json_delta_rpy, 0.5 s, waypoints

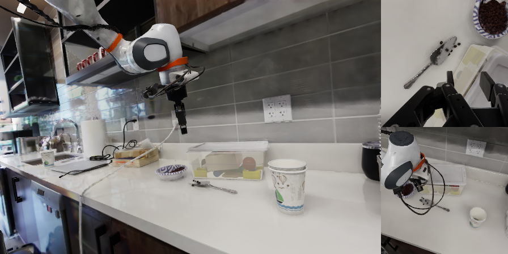R 548 -53 230, 26 12 -96, 72 64 28, 39. Camera 11 -502 268, 79 61 -5, 61 -79 -11

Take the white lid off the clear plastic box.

{"arm": {"position": {"x": 97.7, "y": -13.8, "z": -15.9}, "rotation": {"roll": 6.7, "pitch": 1.3, "yaw": -19.1}}}
